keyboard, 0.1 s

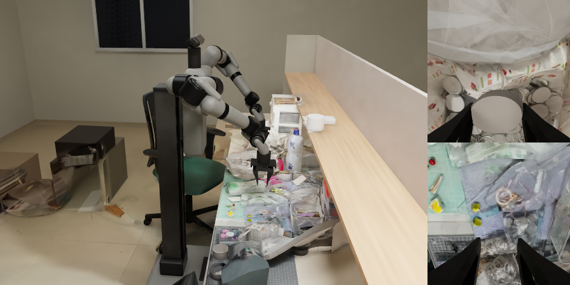R 201 700 1441, 0 100 0, 99 0 -11, 36. L 252 736 2009, -1 100 -2, -89 0 45, 46. Base. Camera 856, 0 34 94, 100 0 0

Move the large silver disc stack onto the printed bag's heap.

R> x1 L> d8 w11 e2 x44
